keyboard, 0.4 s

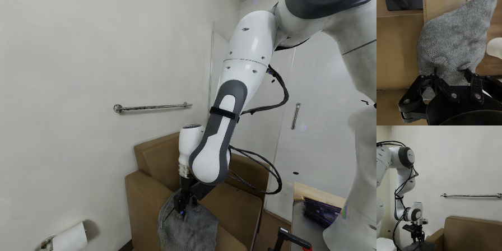R 11 431 398, 0 100 -1, -69 -1 -72, 66. Camera 396, 0 21 98, 100 -2 0

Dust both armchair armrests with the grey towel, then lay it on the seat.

> d31 s26 x37
